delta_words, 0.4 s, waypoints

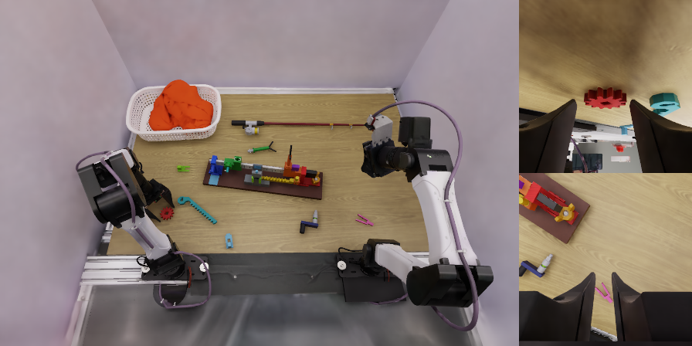R 323 727 435, -28 77 58, 90 0 44, 18. L -324 921 367, 21 96 -17, 62 1 79, 61. Camera 938, 0 87 49, 100 -1 0

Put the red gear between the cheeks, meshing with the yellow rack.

R right 0 close 1 L left 1 down 3 away 2 tipaway 0 open 1
